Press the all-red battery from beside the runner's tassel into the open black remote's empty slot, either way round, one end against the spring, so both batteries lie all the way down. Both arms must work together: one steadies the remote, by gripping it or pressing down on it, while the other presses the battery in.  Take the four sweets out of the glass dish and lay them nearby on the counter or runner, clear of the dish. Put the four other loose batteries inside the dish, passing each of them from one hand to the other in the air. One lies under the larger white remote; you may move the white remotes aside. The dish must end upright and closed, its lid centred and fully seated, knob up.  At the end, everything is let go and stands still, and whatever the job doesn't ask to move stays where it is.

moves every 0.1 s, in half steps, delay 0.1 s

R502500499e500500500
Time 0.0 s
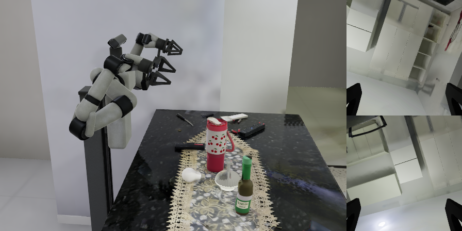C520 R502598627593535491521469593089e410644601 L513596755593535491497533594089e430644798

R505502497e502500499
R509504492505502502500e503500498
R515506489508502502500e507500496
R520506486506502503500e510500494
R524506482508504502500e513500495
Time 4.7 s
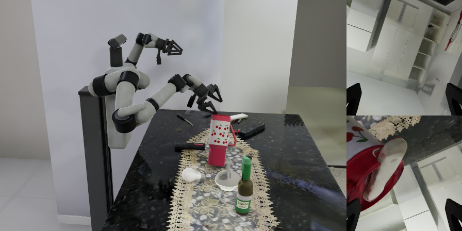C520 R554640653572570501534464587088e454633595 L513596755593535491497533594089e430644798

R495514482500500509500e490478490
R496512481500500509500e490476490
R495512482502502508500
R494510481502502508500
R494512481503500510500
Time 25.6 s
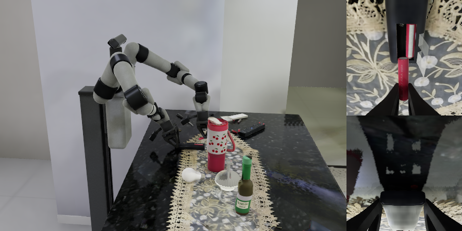C520 R508700680548587494513500599043e465613605 L542688675513599499514500599009e502622757

L490518494
L498504492
L501500493e503492494
L501500493
L501502493
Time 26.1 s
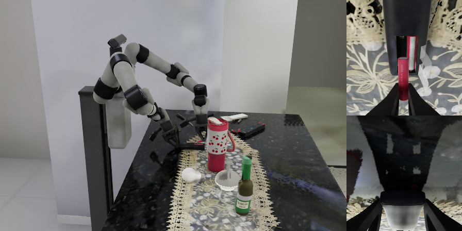C520 R508700680548587494513500599043e465613605 L540691675512599498515500599009e502623757

L501500493
L500500496
hold
hold
hold
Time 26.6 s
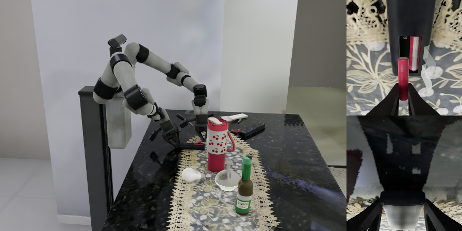C520 R508700680548587494513500599043e465613605 L540692674512599498514501599009e502623756

hold
L496506500
L491514500503502501500
L490516503
L491514500
L494514501
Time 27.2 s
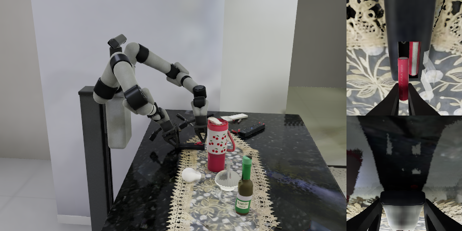C520 R508700680548587494513500599043e465613605 L539693674513599499515499599009e502623756

L491516500
L491516500
L494516501
L494510501
L496506500
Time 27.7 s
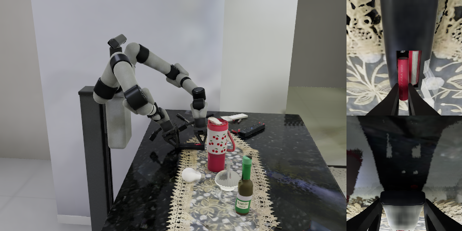C520 R508700680548587494513500599043e465613605 L539696675513599499515499599009e501624756

L497502499
L496504500
L496502500
L497502499
L498504501
hold
hold
L498502501500500500506
L498502501500500500506
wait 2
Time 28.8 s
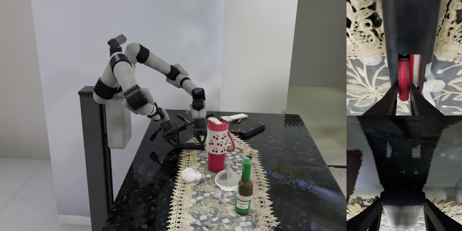C520 R508700680548587494513500599043e465613605 L538696674513599499515499599014e501625756

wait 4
L502494499500500512500
L502488499502500524500
L511478499507502540500
L516470496509502548500
L517468490507502540500e518468410
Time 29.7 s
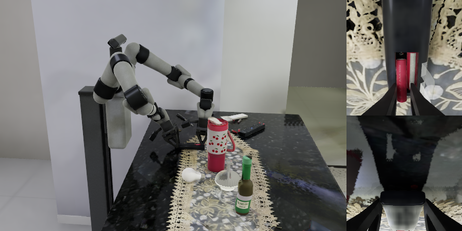C520 R508700680548587494513500599043e465613605 L538696675490599502514500599014e503625750

L510472485503504530500e511464413
L505478488502506512500
L501486490
L502490496
L503492498
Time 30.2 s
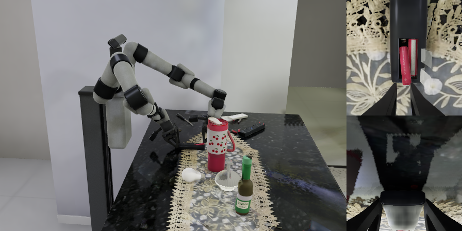C520 R508700680548587494513500599043e465613605 L540693674472596504514500599014e505621737

L502492499
L501492497
L502494499
L502496499
hold
hold
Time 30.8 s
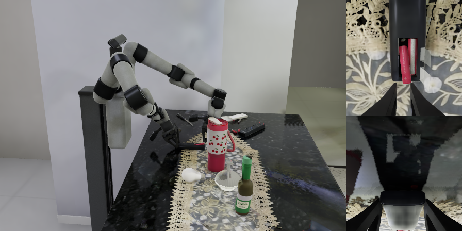C520 R508700680548587494513500599043e465613605 L540692674472596504515500599014e505621736

hold
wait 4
L505506504500498500494
L507512505500498500494
L505516504
L501518502e499482473
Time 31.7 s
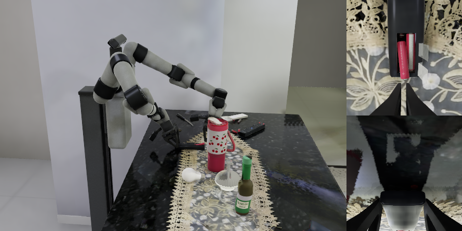C520 R508700680548587494513500599043e465613605 L542692675473596504514499599005e505620736

L495516498e498476476
L492506498
L487506493
L484508495
L490510503e497486499
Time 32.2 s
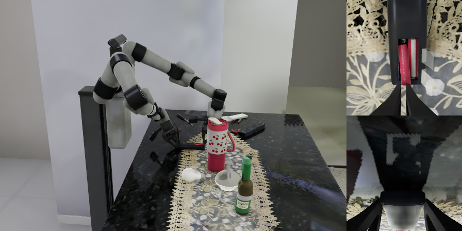C520 R508700680548587494513500599043e465613605 L540694674473596505516500599005e505617733

L490512506e498482497
L490510506
L486512503
L483514503
L484516504
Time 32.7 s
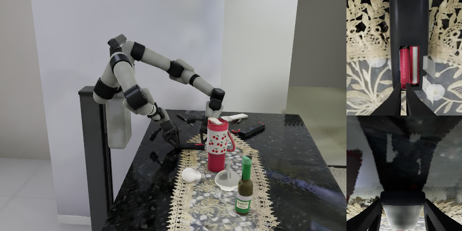C520 R508700680548587494513500599043e465613605 L538694674474596505516500599005e505614734

L481518506
L484516504
L490514503
L495516503
L498518504
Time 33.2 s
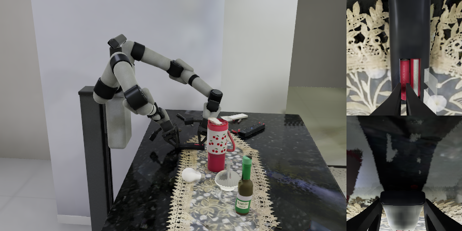C520 R508700680548587494513500599043e465613605 L535696674473596505516500599005e505614736

L499522503
L498520501
L498520504
L500512504
L503504505501498497500
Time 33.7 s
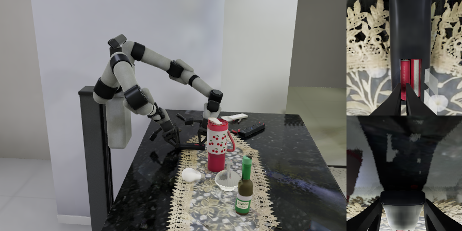C520 R508700680548587494513500599043e465613605 L536696674473596504516500599005e504614736

L503502505
L505496504499498489500
L505490504498498485500
L507484505497498483500
L512484505497496483500
L511488507499498482500
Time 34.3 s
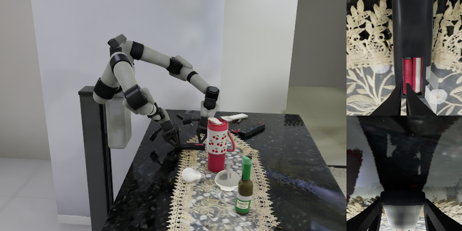C520 R508700680548587494513500599043e465613605 L536693673484599502516501599005e504609740

L511486507498498480500
L510484506497498479500
L508490507497498486500
L507500508499498494500
L506506506
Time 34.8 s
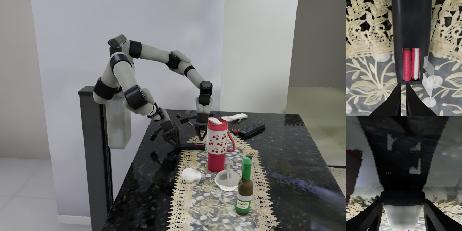C520 R508700680548587494513500599043e465613605 L537690673495600501516500599005e503604744

L503506505
L503504505
L503504505
L502502503
hold
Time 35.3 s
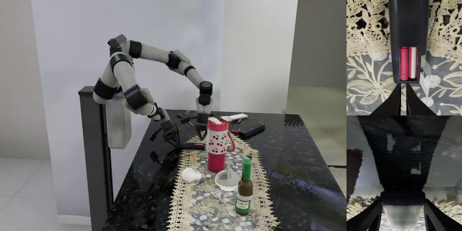C520 R508700680548587494513500599043e465613605 L537690674496600501515500599005e503604745

hold
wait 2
L502508499
L502514499499500503500
L501520497
L500522496500502504500
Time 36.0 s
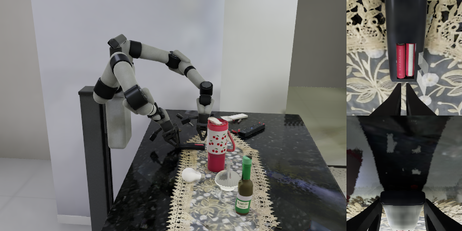C520 R508700680548587494513500599043e465613605 L539692676497600501513499599005e503605745

L492518491498504505500
L491514489
L492512491
L493512492
L493512492
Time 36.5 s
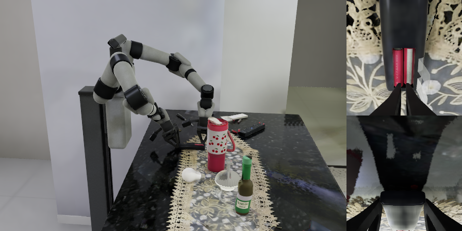C520 R508700680548587494513500599043e465613605 L539695675495600501515500599005e503607744

L493512492
L493512492
L493514492
L492512493
L492510493
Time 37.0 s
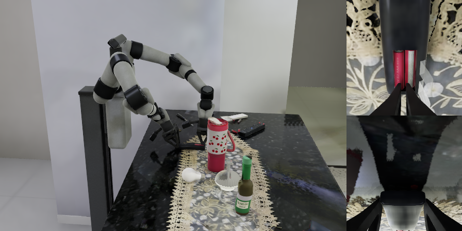C520 R508700680548587494513500599043e465613605 L539696675496600501515500599005e503608743

L494504494
L497496495
L499494494
L500488496500500500500
L500482496
L499478494499502498500
L503478498
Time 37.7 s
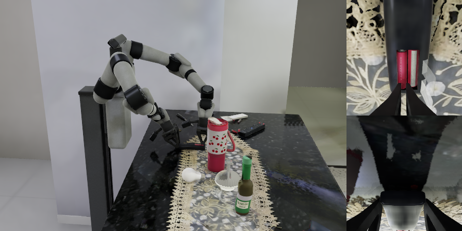C520 R508700680549587494513500599043e465613605 L538695674496600500516501599005e503607743

L504478500501500497500
L504476500
L503476498501498497500
L504484500
L501492502
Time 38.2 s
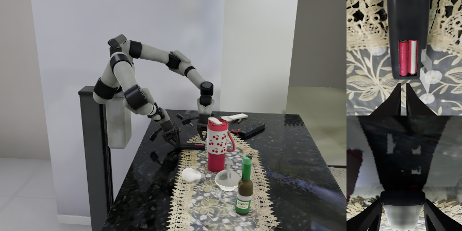C520 R508700680548587494513500599043e465613605 L539690674499600500516500599005e503604744

hold
hold
hold
hold
hold
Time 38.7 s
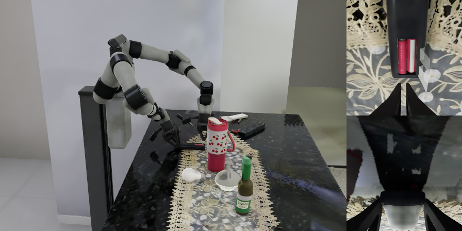C520 R508700680548587494513500599043e465613605 L539690674498600500515500599005e503604744

hold
hold
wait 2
R500500500500500500524 L505480502501498497540
R500500500500500500524 L512462505502494495540
R500500500500500500518 L529450527503486489540
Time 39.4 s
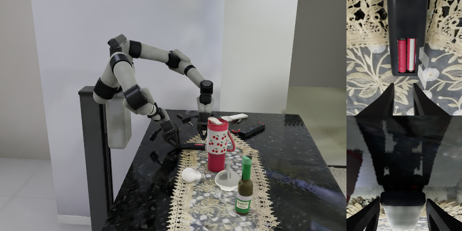C520 R508700680548587494513500599055e465613605 L540688674499600501514499599029e502603745

L539452549504482486532
R503472501 L545476580507480487520
R502444499e489452497 L546498598507480487507
R513424465501500502500e456418483 L546512605505480488500
R523420427 L546514602505480488500
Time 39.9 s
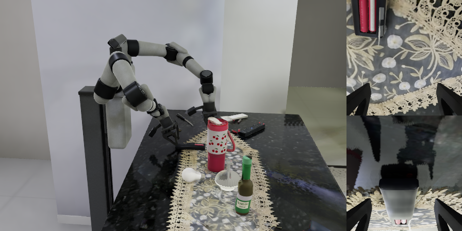C520 R507694680547588495513499599065e462608604 L550680690510599505498495600069e498595753

R531430393498504501500 L547512600505480488500
R531442379499504503500 L543510597505482488500e483504544
R528448371 L545510601504482486500e483506544
R531448368499504503500 L545512601502480487500
R528446371 L544514599503480489500
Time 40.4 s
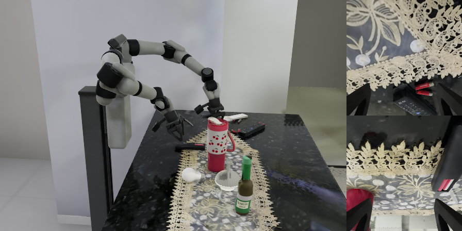C520 R513679655544590495512499599065e440589600 L562681714520597512480492598069e494594764

R528444374499504503500 L543516600505480488500
R526448375500504504500 L542518603505480488500
R527446377502502503500 L540518604503482489500
R526448380502502503500 L542518603505482488500
R528450379500502504500 L544516602505480488500
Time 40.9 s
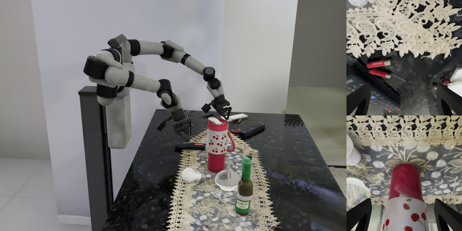C520 R520666624540591495513500599065e430582601 L573683739527594519463492593069e491595770

R541460382 L542516598503480489500
R555472386500502504500 L543514597503482489500
R571498407502500508500 L541512592505484488500
R585516420504498507500e600556482 L536514583503484489500e505528509
R593532441504498507500e609574486 L531514572501486490500e507530508
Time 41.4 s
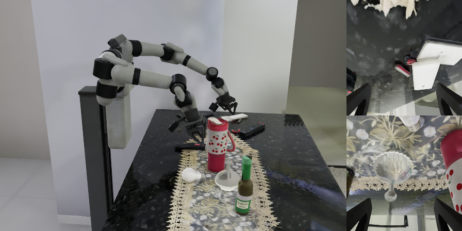C520 R538655591539592493515501599065e442586600 L585684764534590529446493584069e492599772

R589552450505500509500 L530516573502486492500
R560558473504498511500 L517522555502492496500
R547540494505496504500 L510524529502498499500
R528524509 L505528497
R517520509 L502530492
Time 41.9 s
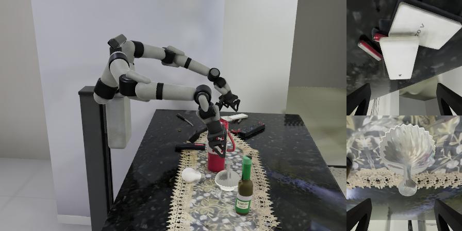C520 R553664583535594495514500599065e461599600 L590686778535587535438494578069e493603772

R505514504 L498522497
R501510502 L497514495
L498508492
L500508491
L498508492
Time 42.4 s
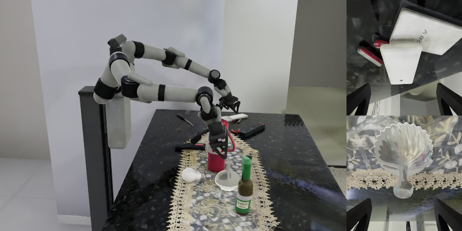C520 R553666584534594496514499599065e462600601 L590688778535587534439494579069e494605771

L499508494
L498506497
L498504497
hold
hold
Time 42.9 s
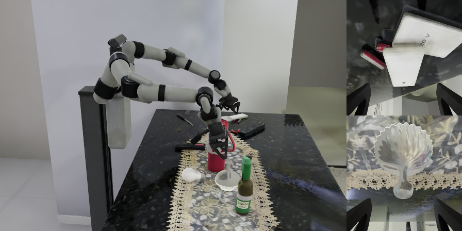C520 R553666584534594496514499599065e463601601 L590689778535587533440494580069e494606771

hold
R511514499500502500481 L501518502
R521528497498502501481 L501534506
R522536502499500503490 L499542507500498500500
R517536506 L503536505
R512530505 L508526502
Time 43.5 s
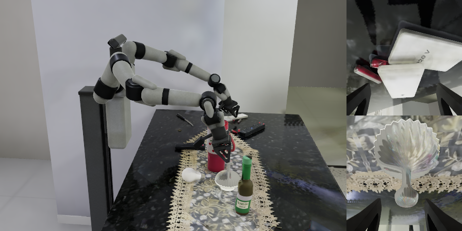C520 R557672583533594494515500599045e467604603 L590696779535588533440493580069e495609770

R510528501 L508522502
R505516502 L504514502
R504504502 L504504502
L504498502
R503494501 L504496502
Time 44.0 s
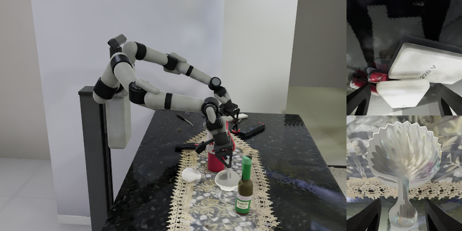C520 R558676583533594495515500599045e469607604 L591699779535588533440494580069e497612768

R503496501
R503496501
hold
hold
hold
R499500498500500500467 L501498502500498500471
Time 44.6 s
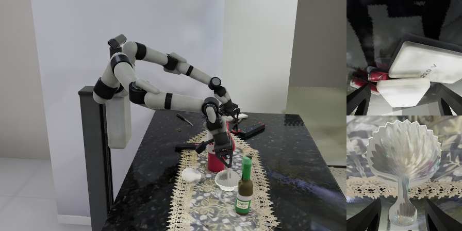C520 R558676583533594495515500599045e469607604 L591699779535588533440494580069e497612768

R500500500500500500467 L500498500500498500471
R500500500500500500480 L500498500500500500484
R499500498500500500488 L501500502
R500500500500500500488 L499502503500500500495
R500500500499500498488 L500500500500500500495
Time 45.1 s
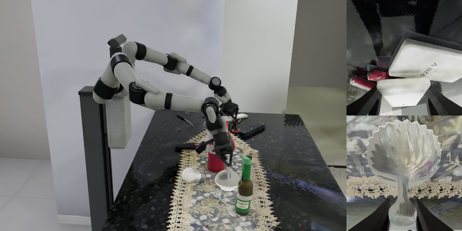C520 R558676583533594495515500599025e469607604 L591699779535587533439494579046e497612768

L499502498500500500505
hold
hold
hold
R499492498 L499476498
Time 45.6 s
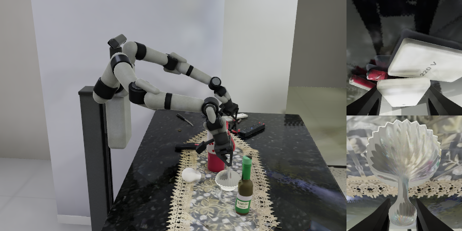C520 R559676583534594495515500599025e469607603 L591699779535587533439494579046e496611769

R499482498 L499452498
R490462494 L471448477503500498500
R485442490 L445452460506498494500
R443458461 L420476435
R403484438 L413488432504498495500
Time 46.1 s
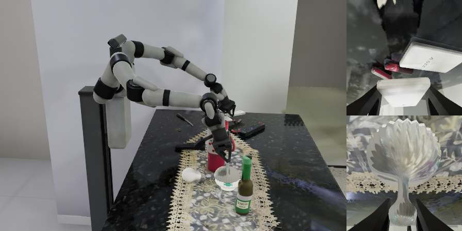C520 R555669582535594496513500599025e463603601 L581692767537587533440495580046e490602775

R375506417 L411494431504498495500
R367514415e395476465 L414490429504498495500
R378508427e406476475 L416488428504498495500
R384512433 L415490426
R413526448 L434506443503498498500
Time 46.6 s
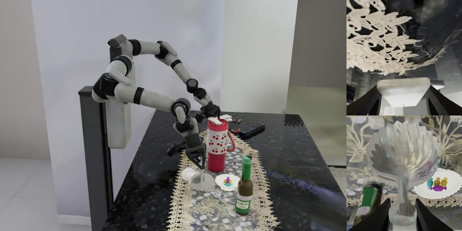C520 R528672566534594495515499599025e443596594 L559692749540585535440495580046e484597779

R447534468 L456518458
R485536494 L478530481
R498536504 L489534488e512530498
R501532502 L494538497e512532500
R504530502 L497536502
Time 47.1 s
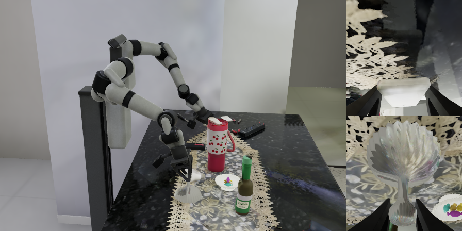C520 R517681560533594495516500599025e438595594 L551697741541584537439495579046e486599777

R503520501 L504518502
R502506499 L503504498
L502498496
L502498496
L503498498
L503498498
L503498498
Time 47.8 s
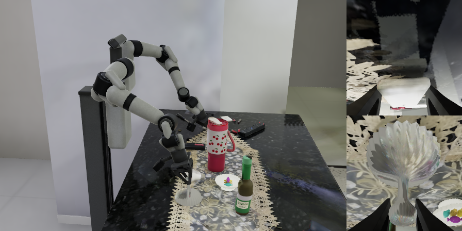C520 R518684561533594495515500599025e439597593 L551701742540584537439494579046e487602777

hold
hold
hold
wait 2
R500500500500500500522 L500500500501500497519
R500500500500500500522 L500502500502500499519
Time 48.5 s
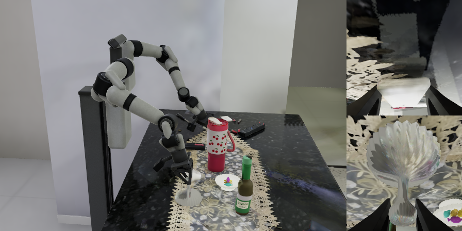C520 R518684561533594495515500599027e439597593 L551700742541583537439495579048e487602777

R500500500500500500517 L496504498501500502513
L496504500
L495504503
L497502502
hold
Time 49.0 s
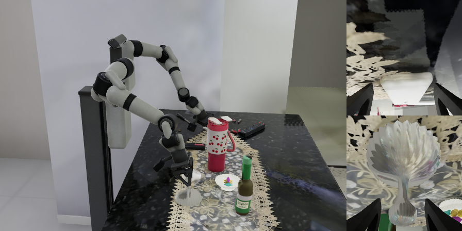C520 R518684561533594495515500599045e439597593 L552700741541583537439495579064e487602777

hold
hold
R494486501504512502500 L495486498
R489470501507524505500 L493470495
R488450502512542509500 L490454490
R486442499513554511500 L493440495
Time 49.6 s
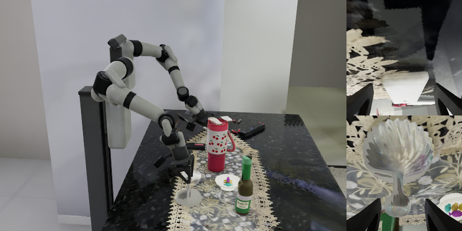C520 R517681562531595495527496596045e439596594 L550698740540584537439494579064e487601777

R518454511515558510500 L494450497
R545476523517558509500 L496462498
R567500538519556510500 L498480501
R573510544520554512500 L499490503
R571516540518556511500e547536501 L499496503
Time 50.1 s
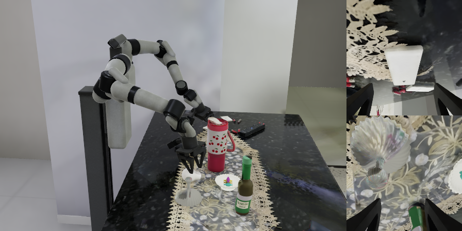C520 R527674565518598496577489563045e446596595 L549690739541583538439494579064e484595778

R571516540518556511500e542538501 L501496502
R567520538519556512500 L501496502
R561532539520556514500 L499496503
R567528540520556512500 L501496502
R571520540519556510500
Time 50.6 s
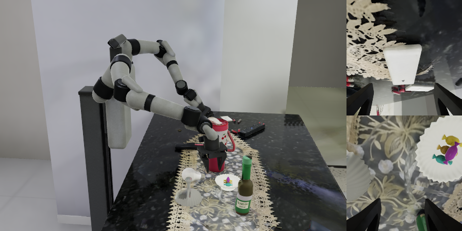C520 R543677572509600502598491519045e457604597 L549689739541583538439494579064e484595778

R567518540518554511500
R563518542517548509500
R549514539515534506500e547532526
R534514531509522504500e532526521
R515522519505510504500
